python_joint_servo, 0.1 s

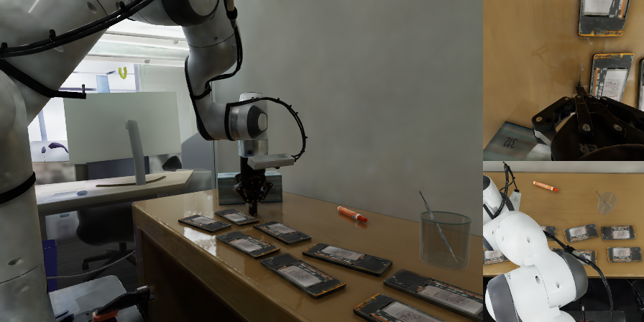R joints -1 39 26 -102 -20 137 -51, 607 261 16, -1 4 -100, -99 11 1, 4. Camera 41 -493 272, 57 81 -11, 82 -58 -4
arm.servo_j([-0.015, 0.682, 0.449, -1.780, -0.341, 2.383, -0.891])
arm.gripper.move(0.004)

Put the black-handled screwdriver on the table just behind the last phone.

arm.servo_j([0.004, 0.707, 0.441, -1.737, -0.357, 2.364, -0.897])
arm.gripper.move(0.000)
